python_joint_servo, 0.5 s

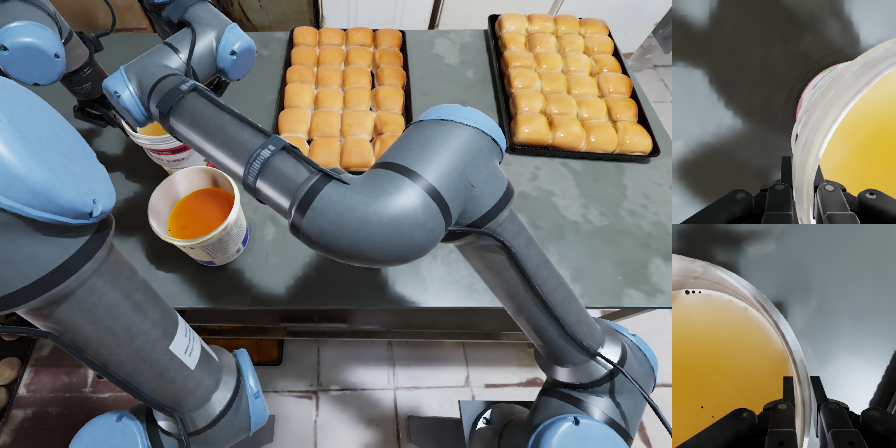R joints -39 -146 -34 -75 87 26, 683 311 174, 20 16 -97, 41 -91 -7, 13. L joints -61 -110 -88 -73 86 5, 610 472 174, 2 -7 -100, 40 -91 7, 12. Camera 63 -1 753, 47 2 -88, 1 -100 -2
right.servo_j([-0.673, -2.549, -0.591, -1.315, 1.521, 0.458])
right.gripper.move(0.013)
left.servo_j([-1.057, -1.926, -1.536, -1.267, 1.500, 0.079])
left.gripper.move(0.012)

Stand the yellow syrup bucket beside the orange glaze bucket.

right.servo_j([-0.674, -2.546, -0.576, -1.322, 1.519, 0.459])
right.gripper.move(0.000)
left.servo_j([-1.056, -1.918, -1.524, -1.277, 1.502, 0.078])
left.gripper.move(0.000)
